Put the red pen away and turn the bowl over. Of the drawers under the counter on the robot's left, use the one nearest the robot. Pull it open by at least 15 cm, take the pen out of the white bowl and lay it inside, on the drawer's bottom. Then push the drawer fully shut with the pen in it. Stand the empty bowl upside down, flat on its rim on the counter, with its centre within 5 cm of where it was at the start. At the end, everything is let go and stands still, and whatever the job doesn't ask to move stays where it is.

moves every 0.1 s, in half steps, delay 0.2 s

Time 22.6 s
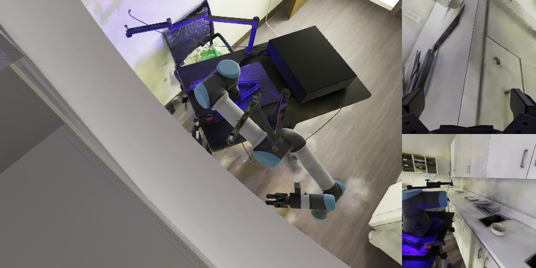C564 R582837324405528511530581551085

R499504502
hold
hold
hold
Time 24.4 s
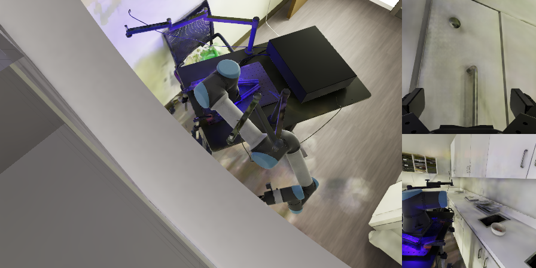C564 R561877328407534486528590534085

R488510504
R493506502
R496502500
R496502500
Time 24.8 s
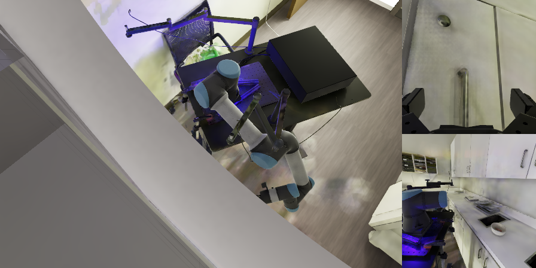C564 R558881328408534484528591531085

hold
hold
hold
hold
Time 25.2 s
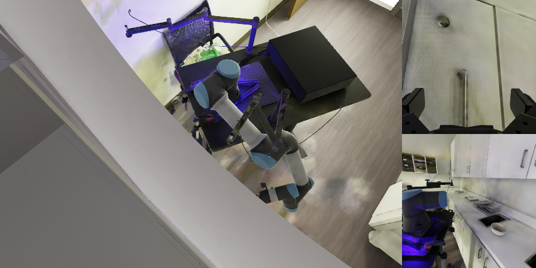C564 R558881328407534484528591531085

hold
R499502491500500500460
R497504481500500500460
R495506474500500500460
R493508469
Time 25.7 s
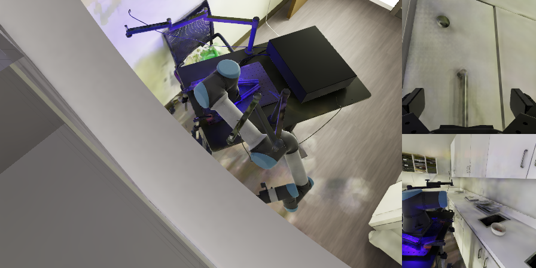C564 R558881328407534484528591531085

R493508467500500500460
R493508469502500501473
R495506474502500501483
R491506479502500501483
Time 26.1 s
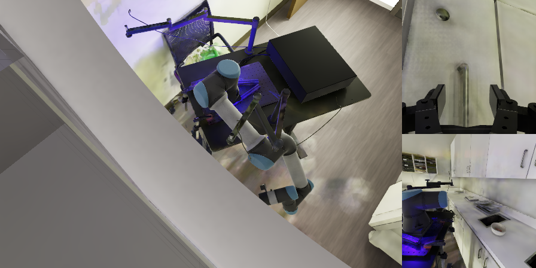C564 R557882325407534484528591531045

R489506483
R488506487
R487504489
R488504491
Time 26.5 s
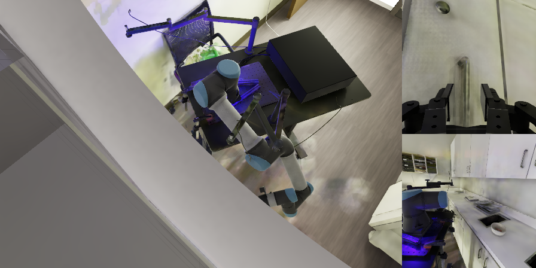C564 R556883323407534484528591531028

R488504493
R490504494
R490504494
R491504494
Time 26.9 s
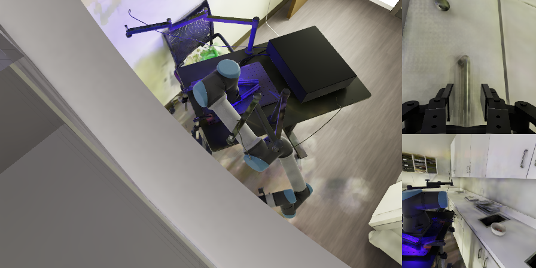C564 R554884322407534484528591531028

R493502495
R493502495
R493502495
R493502495
